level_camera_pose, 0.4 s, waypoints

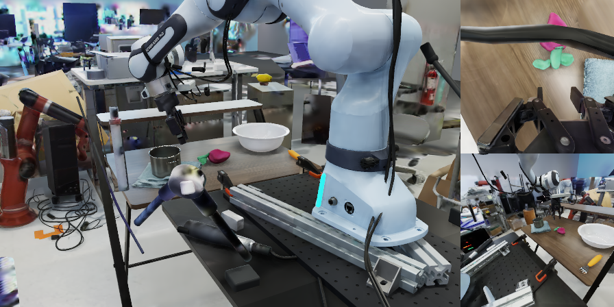R -157 416 1318, 37 92 -7, -3 -6 -100, 46. Camera 493, 0 33 94, 100 0 0
R461604579537592493497494400046

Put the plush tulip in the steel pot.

R476613575550586492498492400046
